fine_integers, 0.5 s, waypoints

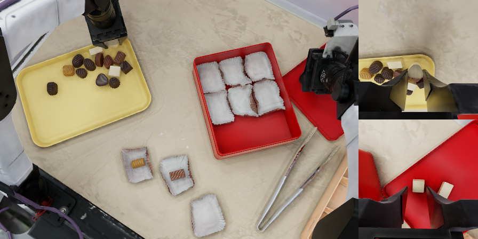R 590 -116 29, 55 38 -75, 55 -83 -1, 38. L 402 358 44, 20 25 -95, 75 -67 -2, 31. Camera 153 -2 751, 22 14 -96, 53 -85 0
58996,-11617,2875,-26325,-7839,-9978,3848,40205,35808,4434,-27072,-12068,-4245,3148

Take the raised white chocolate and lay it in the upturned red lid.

53945,-10468,11133,-26038,-6007,-8541,6758,38309,32404,11600,-28513,-11482,-6672,2514
